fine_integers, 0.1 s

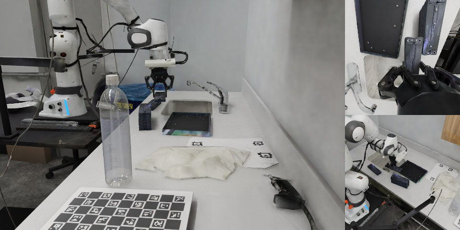R 438 14 110, 1 1 -100, -99 -13 -1, 54. Camera 635 -1264 387, -10 95 -28, 99 11 -1
43795,1446,10975,-23576,20589,-48,5351

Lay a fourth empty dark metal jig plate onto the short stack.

43904,349,12154,-23970,20395,11,1392
